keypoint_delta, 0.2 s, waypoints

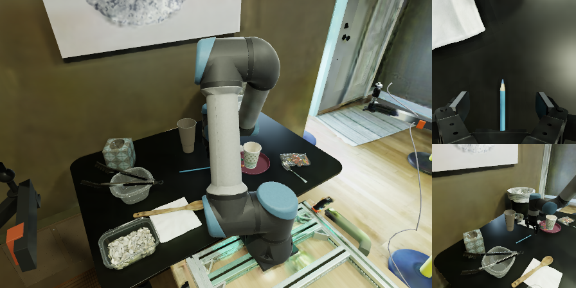R -19 806 985, 0 100 0, 24 0 -97, 69. Camera 852, 0 58 81, 100 -1 0

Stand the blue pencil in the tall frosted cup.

R499517499510499461491499539
